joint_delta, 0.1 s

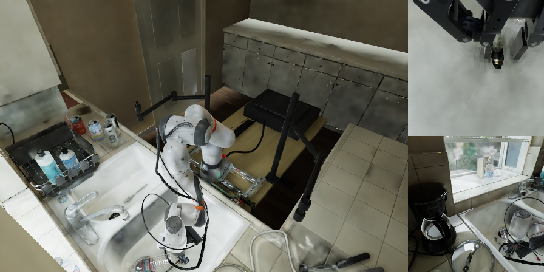R joints 13 35 7 -132 -20 166 46, 457 198 -237, -1 1 -100, -14 -99 -1, 31. Camera 741 616 1001, -56 -51 -66, -67 74 0

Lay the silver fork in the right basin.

R516522488518495508512501
